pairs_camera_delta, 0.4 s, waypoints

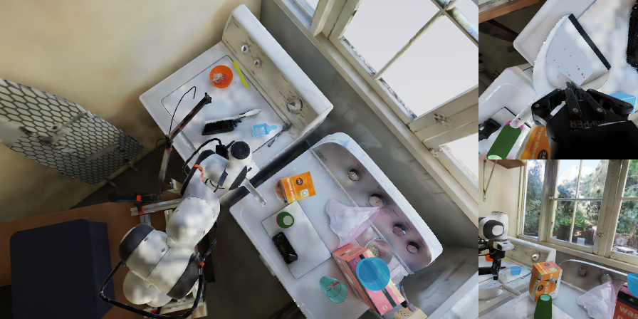R 0 35 1279, -1 20 98, 8 -98 20, 4. Camera 1345, 1 -20 -98

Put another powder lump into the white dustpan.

position x=+0 y=+7 z=+26 rotation rx=-0.2 ry=+0.2 rz=-0.1 grip=-4
